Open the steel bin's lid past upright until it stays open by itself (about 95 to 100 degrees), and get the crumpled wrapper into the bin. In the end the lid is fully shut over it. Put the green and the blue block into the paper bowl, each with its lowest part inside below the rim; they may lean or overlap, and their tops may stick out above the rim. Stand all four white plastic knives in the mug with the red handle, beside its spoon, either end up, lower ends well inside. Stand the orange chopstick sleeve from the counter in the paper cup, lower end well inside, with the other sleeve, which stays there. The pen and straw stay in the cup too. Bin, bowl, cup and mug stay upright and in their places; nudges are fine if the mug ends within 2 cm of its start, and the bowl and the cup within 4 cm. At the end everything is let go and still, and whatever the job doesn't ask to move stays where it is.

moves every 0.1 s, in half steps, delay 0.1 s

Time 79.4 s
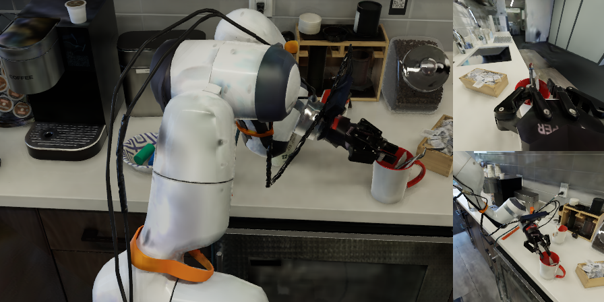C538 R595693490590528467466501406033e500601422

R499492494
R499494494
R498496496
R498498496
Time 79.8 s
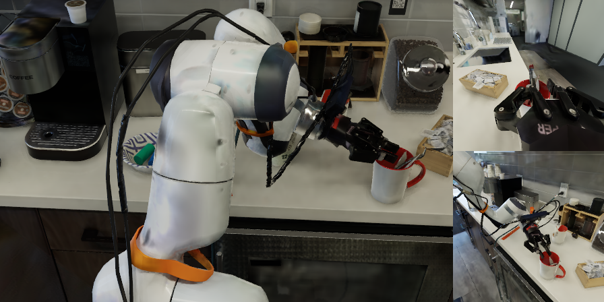C538 R595692490590527467465501406033e500601422

R498498496
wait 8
R492476499
R486452501
R473430513508502503500
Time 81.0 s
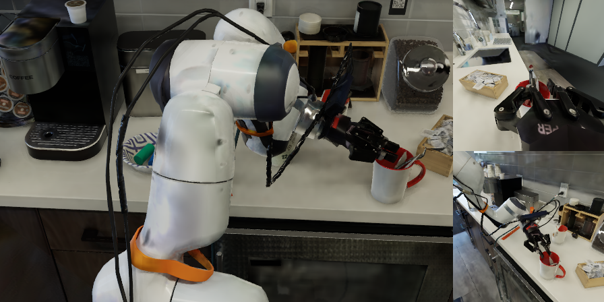C538 R595690490591526467465501406033e499600421

R460420522517506506500
R445432534546516513500
R436446545568526519500
R437464553587536523500
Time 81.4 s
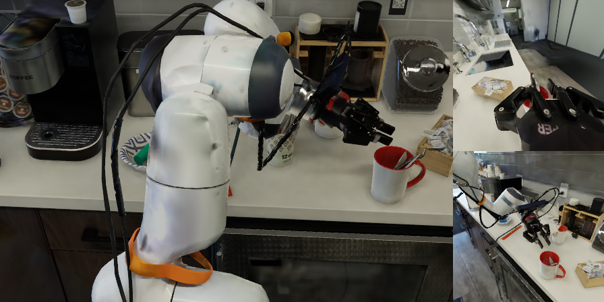C538 R588679494588534467460516410033e497596416

R442480558595542524500
R448492560597550526500
R452498561597556526500
R455500565593562528500
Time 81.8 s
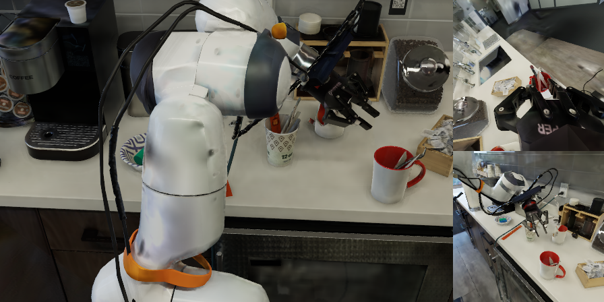C538 R579674500575558469438547438033e495593412

R455500567589566529500
R455500569586572531500
R453500571582576532500
R453500571576580532500
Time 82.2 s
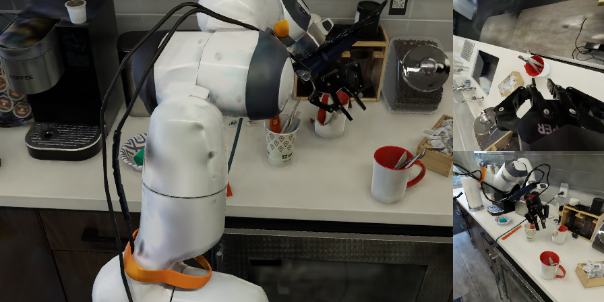C538 R572673507556580476417554487033e496593411

R453502573570584535500
R454504575562588538500
R456508577558590538500
R458512579551594541500
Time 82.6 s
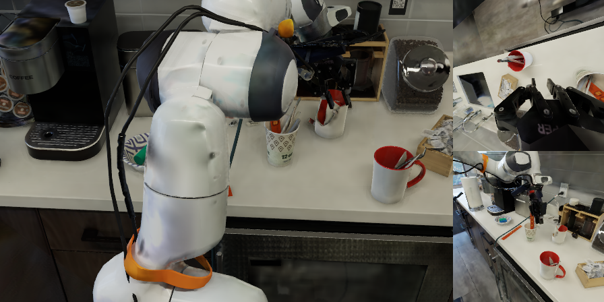C538 R564672514532594487415535540033e498593412

R456514579543596544500
R452520583535588543500
R451524586526580541500
R459534573515558531500
